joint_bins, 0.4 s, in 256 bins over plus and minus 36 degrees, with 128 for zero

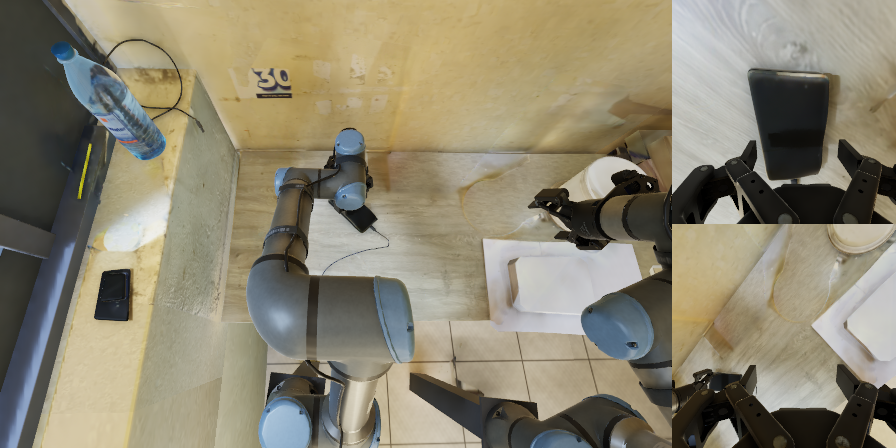R joints -63 -77 -105 -69 85 66, 497 -224 354, 33 7 -94, -61 -75 -27, 87. L joints -85 -121 -93 -63 84 -43, 619 192 38, -12 -13 -99, 74 -67 0, 87. Camera 203 238 991, 34 1 -94, 11 -99 3

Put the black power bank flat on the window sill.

144 94 139 139 131 208 253 128 128 128 128 128 128 253
